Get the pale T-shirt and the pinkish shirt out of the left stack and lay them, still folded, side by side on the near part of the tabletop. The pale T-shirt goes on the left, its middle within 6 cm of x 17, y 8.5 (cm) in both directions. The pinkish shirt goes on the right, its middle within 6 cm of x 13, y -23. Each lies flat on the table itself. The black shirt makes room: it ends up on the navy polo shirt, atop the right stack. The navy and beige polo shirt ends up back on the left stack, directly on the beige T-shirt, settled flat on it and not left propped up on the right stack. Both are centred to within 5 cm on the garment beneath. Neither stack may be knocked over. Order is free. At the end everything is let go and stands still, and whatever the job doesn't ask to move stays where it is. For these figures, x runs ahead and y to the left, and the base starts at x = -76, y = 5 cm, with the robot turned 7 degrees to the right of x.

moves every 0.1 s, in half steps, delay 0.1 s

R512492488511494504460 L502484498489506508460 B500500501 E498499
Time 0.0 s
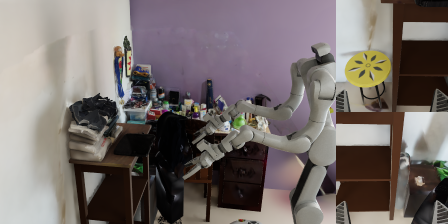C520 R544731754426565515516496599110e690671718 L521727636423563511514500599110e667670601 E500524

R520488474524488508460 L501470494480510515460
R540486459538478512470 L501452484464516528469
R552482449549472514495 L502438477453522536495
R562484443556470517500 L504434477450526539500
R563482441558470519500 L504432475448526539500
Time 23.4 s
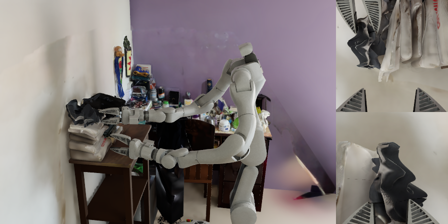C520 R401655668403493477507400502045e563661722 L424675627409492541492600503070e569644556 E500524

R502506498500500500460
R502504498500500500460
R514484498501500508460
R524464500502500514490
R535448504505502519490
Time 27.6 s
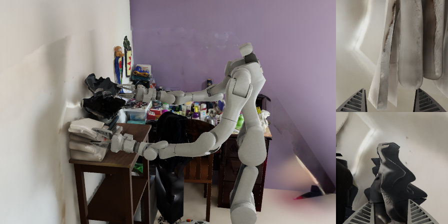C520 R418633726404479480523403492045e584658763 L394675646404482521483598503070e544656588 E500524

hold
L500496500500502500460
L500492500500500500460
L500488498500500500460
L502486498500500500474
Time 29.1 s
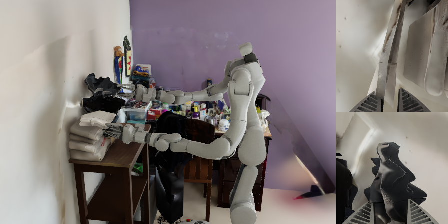C520 R418633726404479480523403492045e584658763 L417665648404489527493598518022e563658574 E500524

L637536520503514481490
L633544530503514481490
L614556552502510488490
L595568569501504492490
L567568586
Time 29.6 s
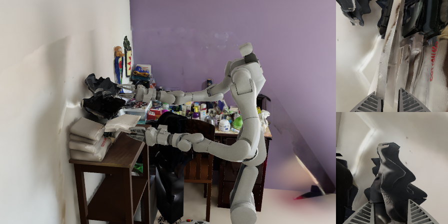C520 R418633726404479480523403492045e584658763 L447678660407500537508598520022e580658569 E500524

L544566590
L525558599
L518546607
L507530616
L500522622
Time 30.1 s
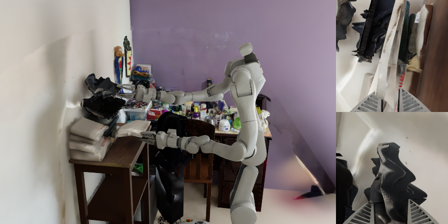C520 R418633726404479480523403492045e584658763 L456695691407501537509598520022e578669592 E500524

L493508627
L489502630
L488496622
L489496613
L491502589497500505490
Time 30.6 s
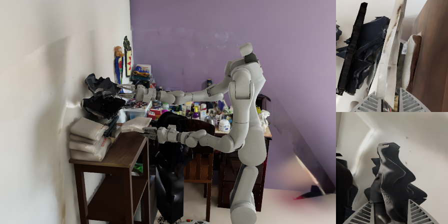C520 R418633726404479480523403492045e584658763 L456699718407501537509598520022e571671615 E500524

L494508570496500503490
L494522537486500498490
L497534519477500496490
L494534501475498498490
L494530499479500497490
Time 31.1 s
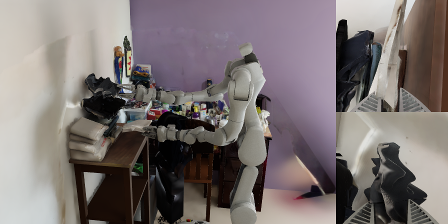C520 R418633726404479480523403492045e584658763 L455707728407508537511599507022e566668628 E500524

L496512499488500500490
L495498495
L497494496
L498490498
L498490498
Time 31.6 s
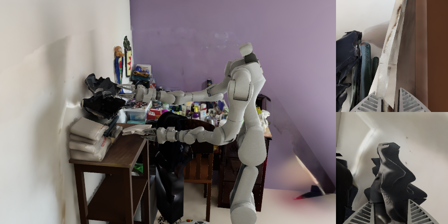C520 R418633726404479480523403492045e584658763 L455710728407511536512599502022e564667629 E500524

L498490498
L500492500
L500494500
L500496500
hold
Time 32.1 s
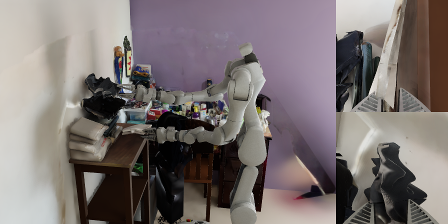C520 R418633726404479480523403492045e584658763 L455708728407510536511599501022e565668628 E500524

hold
L502498500500500500521
L504498497500500500521
L515502493500500500519
L524506488
L550508471
L570508456
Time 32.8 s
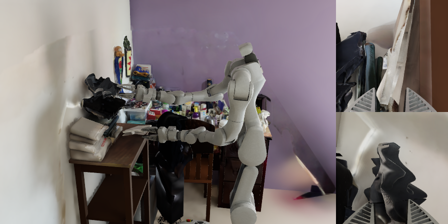C520 R418633726404479480523403492045e584658763 L459707726407508536510599502040e568669624 E500524

L564496433
L547478415
L507460395
L479452386
L440458386498486511500
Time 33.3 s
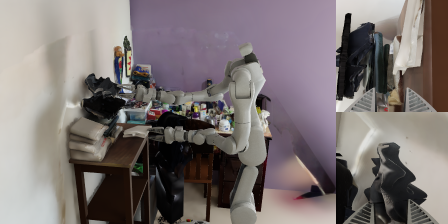C520 R418633726404479480523403492045e584658763 L465698705407509536511599502041e575672608 E500524

L422472398499476520500
L407492404500470522500
L400498409500470522500
L397498418500470522500
L398496424502470524500
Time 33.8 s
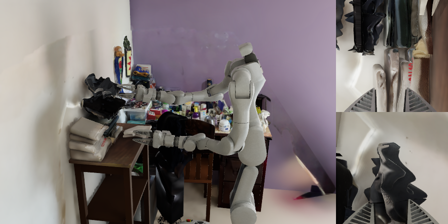C520 R418633726404479480523403492045e584658763 L442692680401488512488599501041e568670608 E500524

L405496455502484514500
L412494482
L432490491
L451496496
L473504498
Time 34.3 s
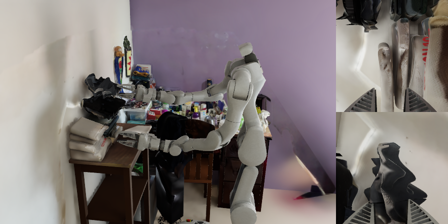C520 R418633726404479480523403492045e584658763 L423689673402481505481598500041e556667616 E500524

L489508498
L497512496
L499512496
L499508496
L499508496
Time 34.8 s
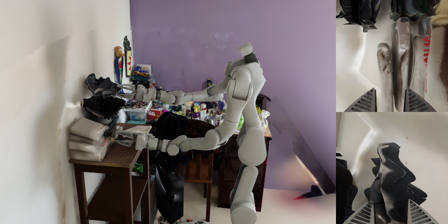C520 R418633726404479480523403492045e584658763 L422689674402481505481598501041e554666617 E500524

L500508498
L500506498
hold
hold
hold
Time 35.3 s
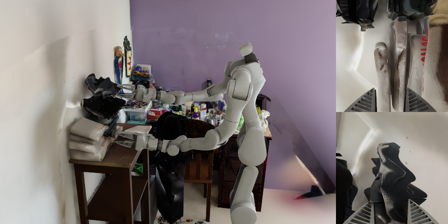C520 R418633726404479480523403492045e584658763 L422690673402482505482598501041e553665617 E500524

L480494501500498500540
L460490503500498500540
L446484507500500500531
L442484508500500500512
L442484508500500500506
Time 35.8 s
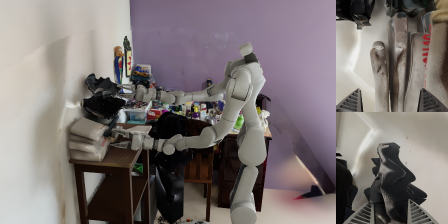C520 R418633726404479480523403492045e584658763 L411689674401483504483599501086e546661621 E500524

L442480508
L450482506
L458484505
L476488504
L490492504
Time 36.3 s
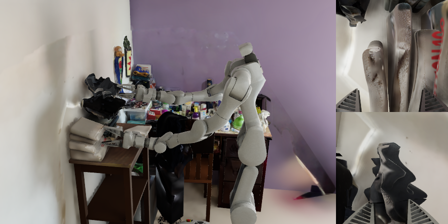C520 R418633726404479480523403492045e584658763 L402687674402483504483599501087e538655626 E500524

hold
hold
hold
L502496500500500500460
L502494500500500500460
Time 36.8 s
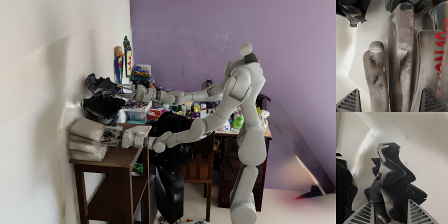C520 R418633726404479480523403492045e584658763 L401686675402483504483599501057e537654626 E500524

L502494500500500500460
L502498500498500500460
L502496500498500500460
L502494500498500500460
L512482500498500500460
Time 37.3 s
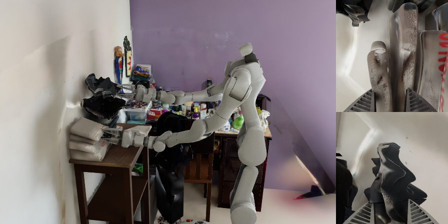C520 R418633726404479480523403492045e584658763 L401686675401483504483599502042e539656624 E500524

L520470499
L540460497
L556456497
L586472496498502502490
L607490494498504502490
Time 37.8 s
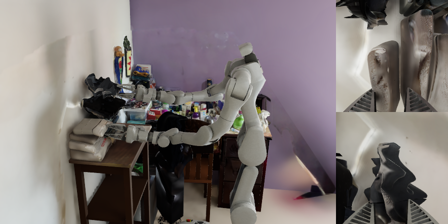C520 R418633726404479480523403492045e584658763 L412677675402483505483599502042e549663616 E500524

L625508493498506500490
L632512492498506500490
L637516493498506500490
L635518494498506500490
L615546495499504496490
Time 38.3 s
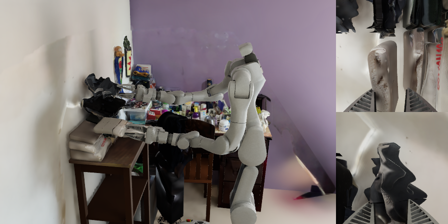C520 R418633726404479480523403492045e584658763 L443680675402483510483599502042e567670604 E500524

L594574494499504492490
L552588497498502490490
L518596501498502488490
L502574502499500492490
L501554504499500494490
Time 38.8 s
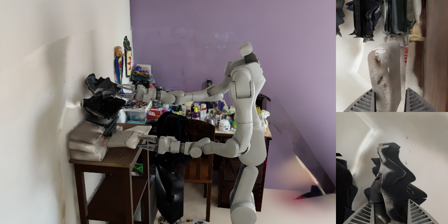C520 R418633726404479480523403492045e584658763 L455702674401491512492600501042e577672603 E500524

L499544504
L498542502499500496490
L498536502
L498530502500500498490
L500516502
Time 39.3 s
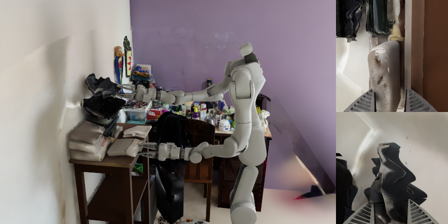C520 R418633726404479480523403492045e584658763 L454712674401495512495600500042e576672606 E500524

L501502504
L500496502
L500496502
L500496502
L500496502
L500496500
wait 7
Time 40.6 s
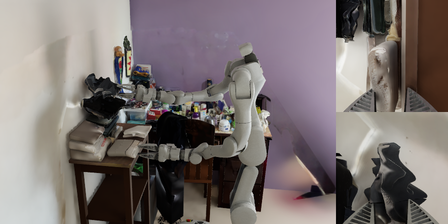C520 R418633726404479480523403492045e584658763 L454712674401495512495600501042e576672607 E500524

L502498502500500500529
L504500501500500500529
L508500499500500500527
L512500498500500498506
L538500496
L562500494
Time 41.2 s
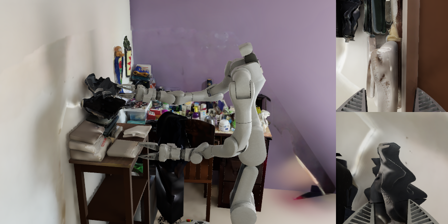C520 R418633726404479480523403492045e584659763 L457711674401495512495600502069e578672603 E500524

L569500466498504500500
L565494442498506502500
R497500472 L535486405498512502500
R493502444502502500490 L509480383500516502500
R488498405 L497480371498518500500
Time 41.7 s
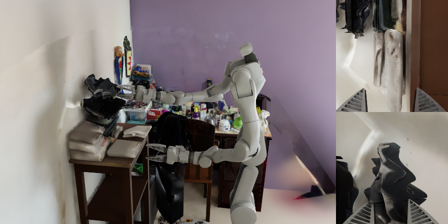C520 R418635721404480480522403491045e582660759 L466707656402493518493600502069e587667585 E500524

R484492383 L500480376498520500500
R482490367498502502490 L498480381498520500500
R480490368 L499484385498518500500
R479488366498504502490 L502488402498516500500
R479488366 L503492418498514500500
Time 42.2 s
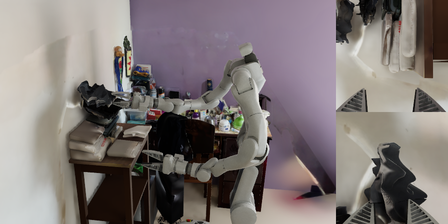C520 R414637685404481482522403489045e573664738 L464700625406491534491600504069e586649557 E500524

R477500366500504502490 L502500439498510498500
R476510368 L500502453500506498500
R476550403 L502504475
R473580438 L502506488e516502499
R475600474 L501504494e519506503
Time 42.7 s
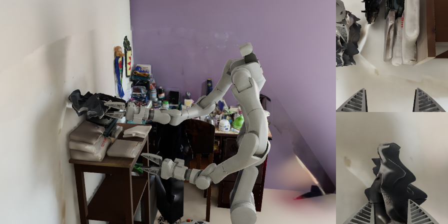C520 R408648663403480484522403489044e566663718 L463699617408490537491600504069e584641551 E500524

R483586485 L508510499
R487560494 L506508499
R489540498 L502504500
R495514495
R497500496
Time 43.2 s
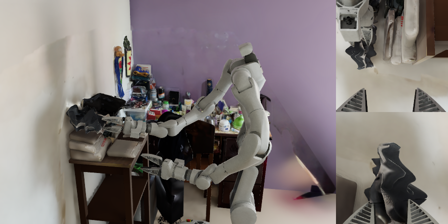C520 R405664661403480483522403489044e564660708 L464700617408491537492600504069e586642552 E500524

R498492498
R498492498
R500492498
R500492498
R500494500
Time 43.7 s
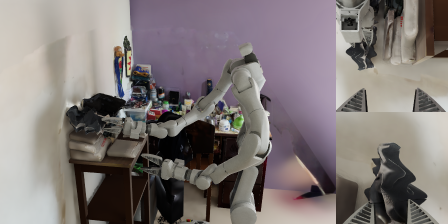C520 R405664661403480483522403489044e564660708 L464700617408491537492600504069e586642552 E500524

R500494500
hold
hold
hold
hold
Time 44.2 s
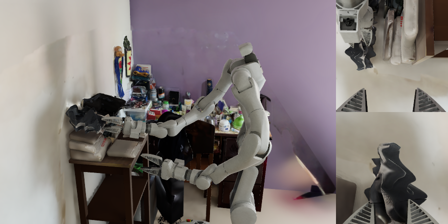C520 R405663661404480483522403489044e563659707 L464700617408491537492600504069e586642552 E500524

R496520503498500500490
R493540505496500499490
R492554503493498495490
R492554501491498495490
R493546505493498497490
R494534503
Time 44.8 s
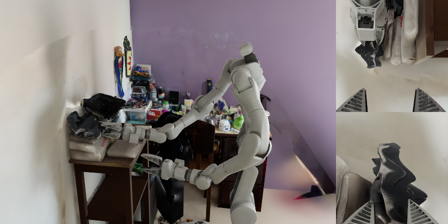C520 R403675664403481484520402494044e560654701 L464700617408491537492600504069e586642552 E500524

R495526509
R496522513
R495514509
R497508507
R499506504
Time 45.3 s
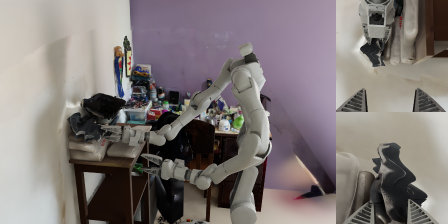C520 R402678665403481482521402495044e555648695 L464700617408491537492600504069e586642552 E500524

R501508504
R501508504
R501508504
R501506504
R500506502
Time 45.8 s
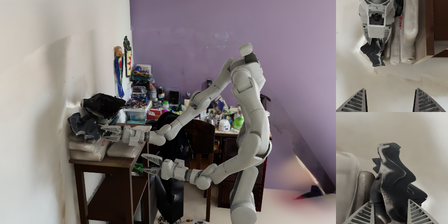C520 R402679665403481483520402495044e555647695 L464700617408491537492600504069e586642552 E500524

R501510504500500498540
R501514504500500500540
R501524504501500492539
R502526498500500486513
R501528496501500482500e547572575
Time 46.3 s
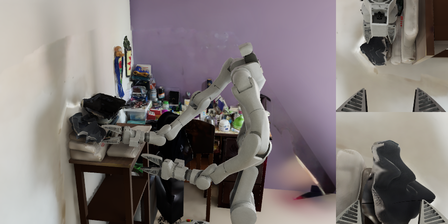C520 R402684667402486484515401495085e555647694 L464700617408491537492600504069e586642552 E500524

R501520492500498478500e560598604
R493492509504500485500e562616632
R488474524505502491500e556620651
R500472524503504495500e556624667
R512468524e555618671
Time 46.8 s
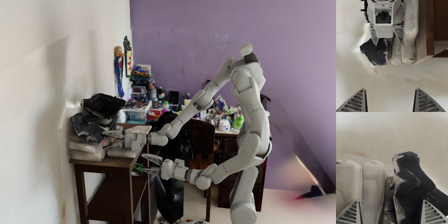C520 R405691663402496481505400494086e560648691 L464700617407491537492600504069e586642552 E500524

R538462524e569618681
R566458520e583614685
R591456510493500497500e597608687
R613456500493498493500e609600683
R644440511493496493500e635602711
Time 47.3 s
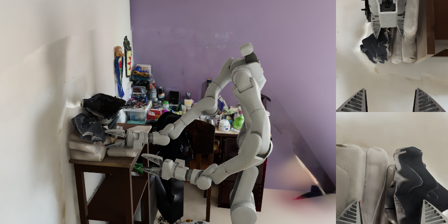C520 R407691669402494484508401491086e565657700 L464699617407491537492600504069e587642552 E500524

R679424530493496493500e667608744
R717404554493496493500e700612782
R756384578493496493500e734610817
R781370594493496493500e753608838
R805358609493496493500e775602861
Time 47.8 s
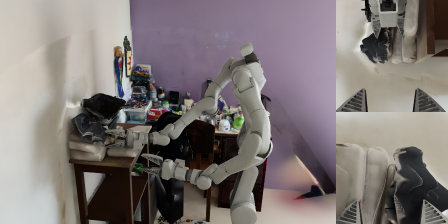C520 R407691669401494484508401491086e566657700 L464699617407491537492600504069e587642552 E500524

R817352617493496493500e785600869
R828346623493496493500e794598880
R828346623493496493500e794598880
R828346623493496493500e794598880
R828346623493496493500e794598880
R828346623493496493500e794598880
R828346623493496493500e794598880
R828346623493496493500e794598880
R828346623493496493500e794598880
R828346623493496493500e794598880
R503516518501504496500
R503504518500504500500
R502496514
R502488510500502502500
R501484508501502504500
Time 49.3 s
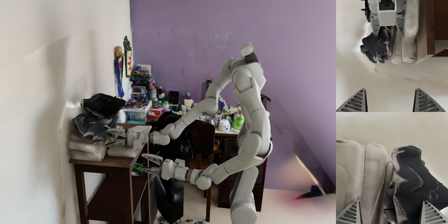C520 R407689671401492485509401491086e567658701 L464699617407491537492600504069e587642552 E500524

R503484508
R503492506
R503502506
R501504504
R501504504
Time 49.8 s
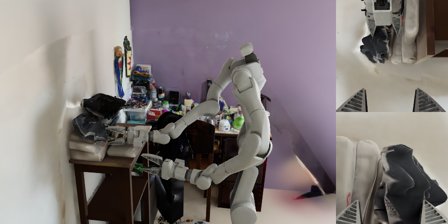C520 R407687672401491486510401491086e567660704 L464699617407491537492600504069e587642552 E500524

R501504504
R501504504
R500502502
hold
hold
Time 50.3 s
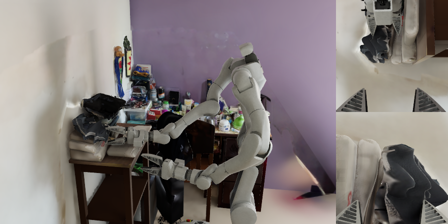C520 R407687672401491486510401491086e567660704 L464699617407491537492600504069e586642551 E500524

hold
hold
B497501496
B492501493
B487501491
B483501490
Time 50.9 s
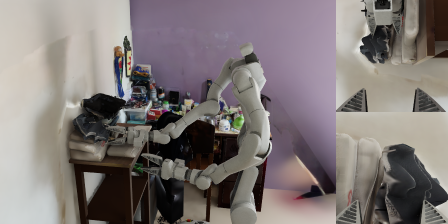C520 R408687674401491487510401491086e569660704 L464700618408491538492600504069e587642551 E500524

B480501490
B479501490
B479501490
B479501490
B479501489
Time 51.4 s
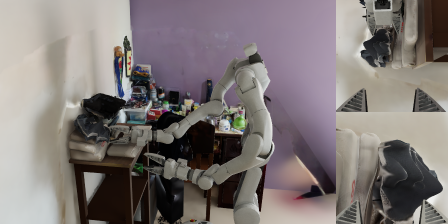C520 R414687677401491490510401490086e575660703 L469700619409491540492600504069e589642550 E500524

B479501489
B479501489
B479501490
B479502490
B479502490
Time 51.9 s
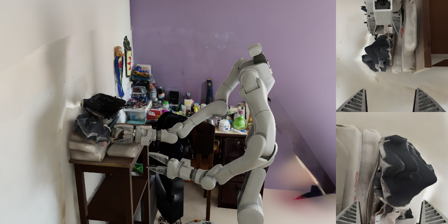C520 R420687680401491492509401490086e581660702 L473700621410491543492600504069e591642548 E500524

B479502490
B478501490
B478501490
B478501489
B479501489
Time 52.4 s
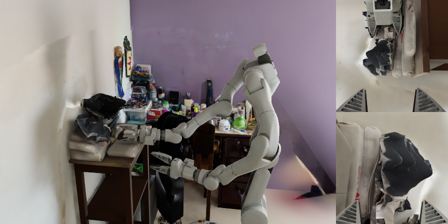C520 R426687682400491495509401490086e588660700 L478700622411491545492600504069e594642546 E500524

B479501490
B479502490
B479502490
B479502490
B478501490
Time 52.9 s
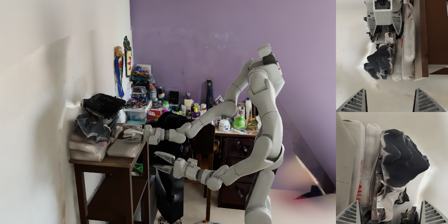C520 R432687685400491498509401490086e595660699 L482700623412491547492600505069e597642545 E500524

B478501490
B478501489
B479501489
B479501490
B479501490
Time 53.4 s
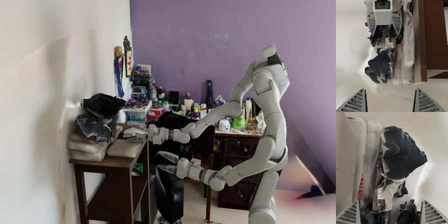C520 R438687687400491500509401490086e601660697 L487700625414491549493600505069e599642543 E500524

B484501493
B488501495
B493501498
hold
hold
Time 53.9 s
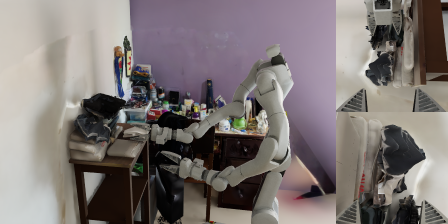C520 R442687688400491502508401489086e605660696 L490700625414491551493600505069e601642542 E500524

hold
hold
hold
hold
hold
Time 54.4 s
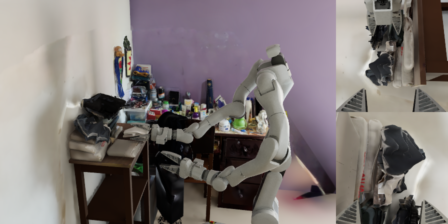C520 R442687688400491502508401489086e605660696 L490700625414491551493600505069e601642542 E500524

hold
hold
hold
hold
hold
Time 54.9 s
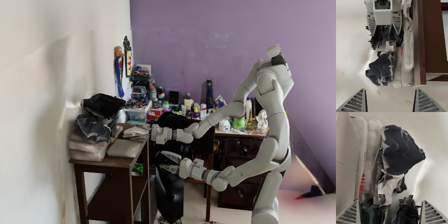C520 R442687688400491502508401489086e605660696 L490700625414491551493600505069e601642542 E500524

hold
hold
